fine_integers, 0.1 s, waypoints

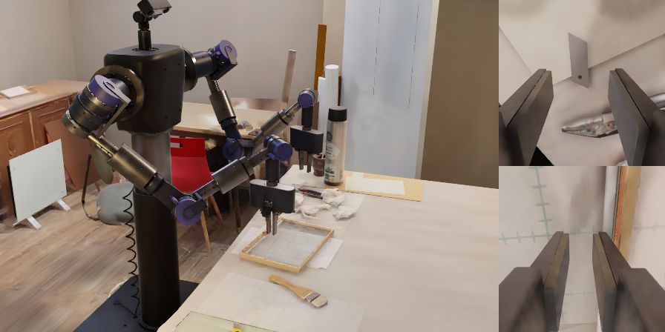R 434 -66 29, 1 0 -100, -99 15 -1, 13. L 416 441 77, 0 -1 -100, 90 -44 0, 32. Camera 943 -1674 876, -32 88 -34, 94 34 0
43359,-6562,2855,-20472,23774,-57,1340,41601,44096,7674,26609,16585,-68,3248

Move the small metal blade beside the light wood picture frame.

43181,-6622,2774,-20491,23788,7,1244,41617,43655,7084,26062,17413,-72,3144
